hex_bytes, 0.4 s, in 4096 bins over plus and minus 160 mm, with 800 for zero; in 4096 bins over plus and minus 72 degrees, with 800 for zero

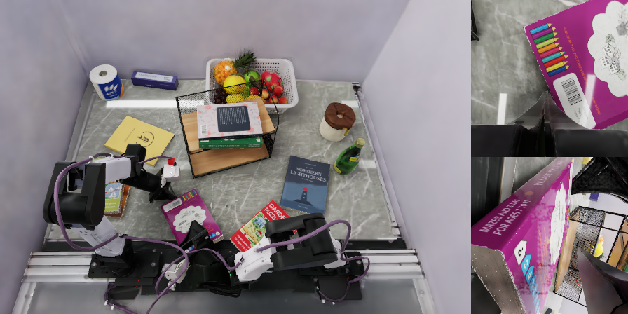R -96 925 274, -60 41 69, -22 -91 35, 73. L -179 945 407, 80 60 -1, 12 -18 -98, 0. Camera 973, 2 86 51, 100 -3 0

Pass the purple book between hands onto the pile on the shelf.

7FC8068047FB7FD7F83238A87BD75F8017FD7FCFFF
